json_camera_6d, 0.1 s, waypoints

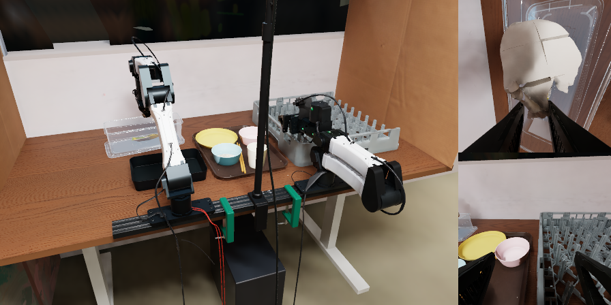R 237 -137 1296, -37 -38 84, 93 -17 33, 91. L -343 -167 1411, -10 63 77, 39 74 -55, 26. Camera 688, 0 -87 -49
{"right": {"position": [0.237, -0.137, 1.296], "rotation": [-0.016, -0.907, -0.420, 0.927, -0.171, 0.333], "gripper": 0.091}, "left": {"position": [-0.343, -0.167, 1.411], "rotation": [0.914, -0.248, 0.320, 0.393, 0.736, -0.552], "gripper": 0.026}}

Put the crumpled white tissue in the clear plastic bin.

{"right": {"position": [0.237, -0.137, 1.296], "rotation": [-0.016, -0.907, -0.421, 0.928, -0.171, 0.332], "gripper": 0.091}, "left": {"position": [-0.347, -0.140, 1.430], "rotation": [0.914, -0.193, 0.358, 0.384, 0.701, -0.601], "gripper": 0.021}}
